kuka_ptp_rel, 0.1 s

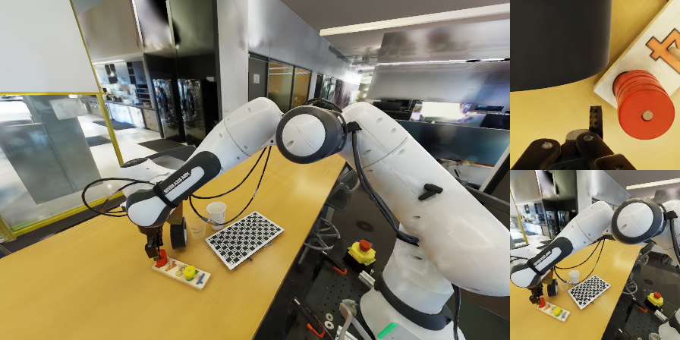R joints 14 52 18 -79 -19 128 -24, 647 349 72, 0 0 -100, -88 47 0, 54. Camera 108 450 609, 60 -67 -43, -74 -68 3

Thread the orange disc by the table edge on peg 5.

PTP_REL {A1 -0.38, A2 -1.81, A3 0.33, A4 -1.22, A5 0.31, A6 -0.52, A7 -0.02}
GRIP(57.3)
